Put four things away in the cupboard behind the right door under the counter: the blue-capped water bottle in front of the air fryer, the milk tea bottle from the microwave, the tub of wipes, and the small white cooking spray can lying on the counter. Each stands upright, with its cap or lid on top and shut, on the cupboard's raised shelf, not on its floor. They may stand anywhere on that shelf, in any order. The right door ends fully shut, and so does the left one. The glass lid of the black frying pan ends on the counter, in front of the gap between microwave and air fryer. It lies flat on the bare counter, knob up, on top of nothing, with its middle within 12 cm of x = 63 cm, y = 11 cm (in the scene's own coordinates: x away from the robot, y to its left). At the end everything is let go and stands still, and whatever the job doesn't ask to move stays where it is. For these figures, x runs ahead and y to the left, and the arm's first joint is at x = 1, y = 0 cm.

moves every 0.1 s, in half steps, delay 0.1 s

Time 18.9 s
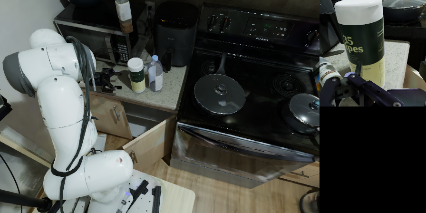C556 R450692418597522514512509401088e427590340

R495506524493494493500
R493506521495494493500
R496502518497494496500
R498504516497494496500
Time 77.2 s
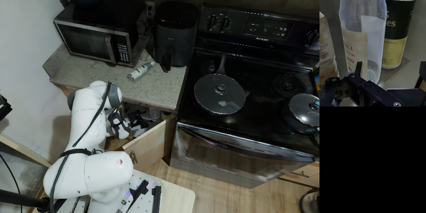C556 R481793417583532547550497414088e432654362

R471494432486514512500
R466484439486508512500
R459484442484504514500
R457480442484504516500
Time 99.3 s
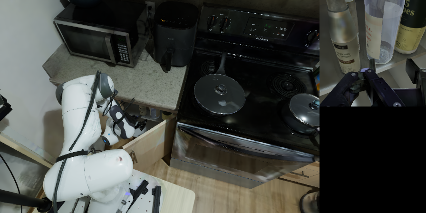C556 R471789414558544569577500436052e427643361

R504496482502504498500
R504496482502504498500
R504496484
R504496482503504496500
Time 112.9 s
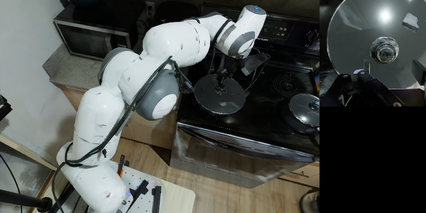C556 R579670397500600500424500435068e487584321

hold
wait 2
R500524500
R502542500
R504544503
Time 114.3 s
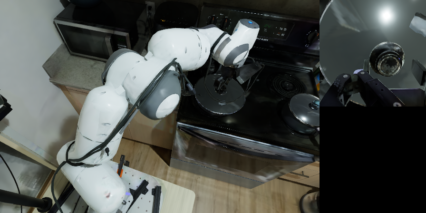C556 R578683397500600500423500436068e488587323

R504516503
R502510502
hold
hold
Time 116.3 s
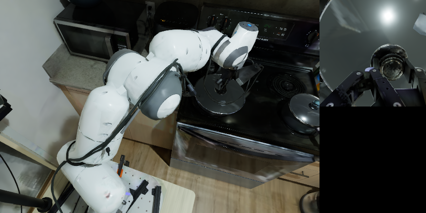C556 R578682397500600500424500435041e488587323

R471454508500498500490
R454482514500494498490
R443492519500492498490
R435492520500492498490
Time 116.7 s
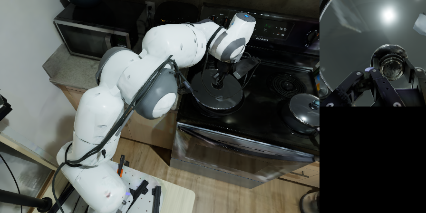C556 R570678400499600500426500432041e484583321

R435492520500494498490
R437492520500494498490
R435494518500492498490
R435492520500492498490
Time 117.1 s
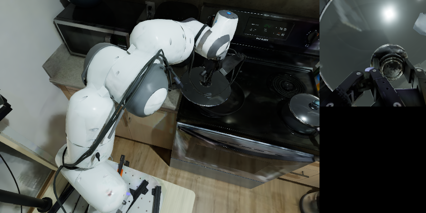C556 R555678405499600500431499428041e478579320

R437492520501492496490
R437492520500492498490
R437492520500494498490
R437492520500494498490
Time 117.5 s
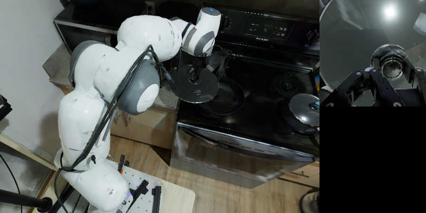C556 R542678410499600499435499424041e473576318

R435494520500492498490
R435494520502492498490
R437492520502494498490
R439494520500494498490
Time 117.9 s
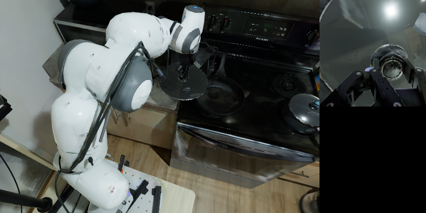C556 R528678414499600500440499420041e469574318

R437496522500492498490
R439502522500492498490
R439506522502494498490
R441510522500494498490
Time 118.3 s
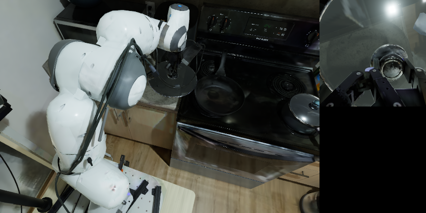C556 R514680419499600499445499417041e466573318

R442514525502494498490
R446518527500494498490
R448524529502494498490
R450528530500494498490
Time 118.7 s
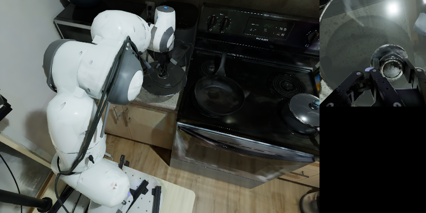C556 R501686424499600499449499414041e464574321

R452528530502494498490
R454532528
R456532530502496498490
R456534530500494498490
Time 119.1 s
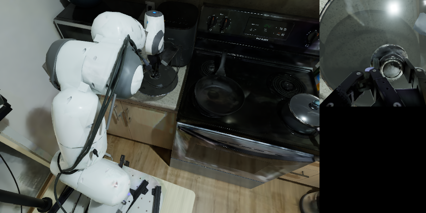C556 R491694430499600500453499412041e463577326

R455532532500494498490
R456532530
R458532529502496498490
R475516519
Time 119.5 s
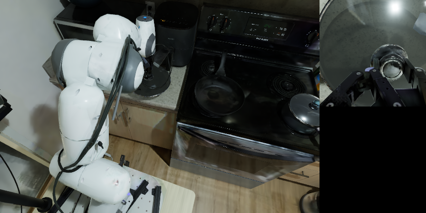C556 R481702436499600500457499410041e463581331

R488518513e488510515
R493522509e490510517
R488524511
R495520507
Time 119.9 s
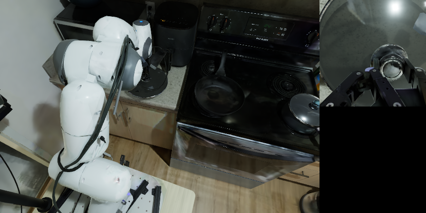C556 R477709438499600500457499410041e462584335

R506510503
R504512503
R500514502
R502508502
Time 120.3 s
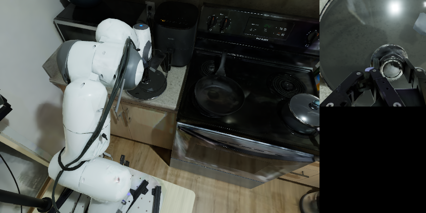C556 R478713438499600500457499410041e462586337

R502498502
R502500502
R502506502
R502510502
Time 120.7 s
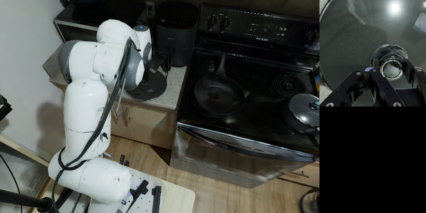C556 R478714438499600500457499410041e462586338

R502504502
hold
hold
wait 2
R502498500500498498525
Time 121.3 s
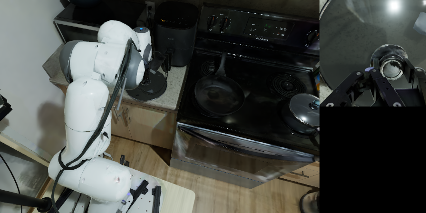C556 R478715438500600500457500410041e462587338

R502498500500498498525
R500498500500500500525
R498500498500500500518
R498504498498500502508
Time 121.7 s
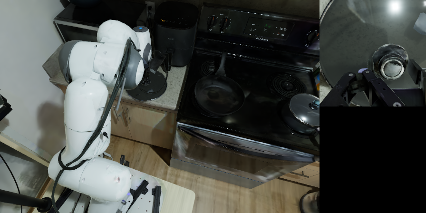C556 R478715438500600500457500410066e462587338

hold
hold
hold
hold
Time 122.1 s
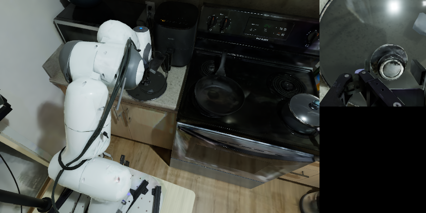C556 R478715438500600500457500410066e462586337

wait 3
R498470498
R499440496
R496416483
R491418475
R487426462
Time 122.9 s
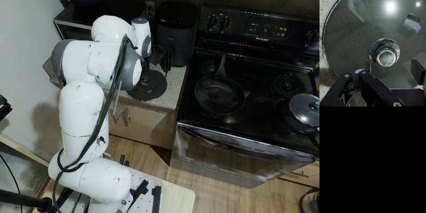C556 R477701436500600500457500410066e460580331

R486424456
R486420452
R486420452
R492456471
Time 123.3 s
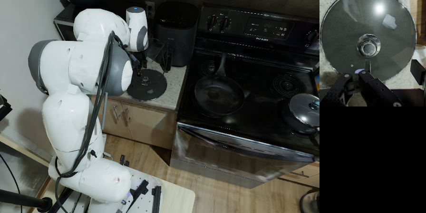C556 R475684428500600500457500410066e457573321

R497490490
R502512502
R502504502
R500494500
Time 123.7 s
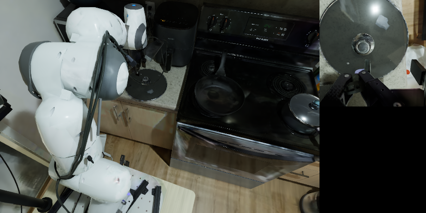C556 R474683426500600500457499410066e456571317

hold
hold
hold
hold
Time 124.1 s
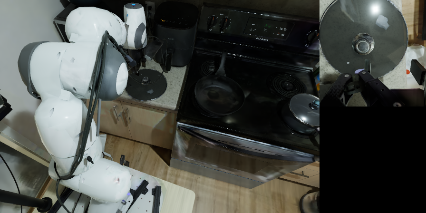C556 R474682426500600499457499410066e456571317

hold
hold
hold
hold
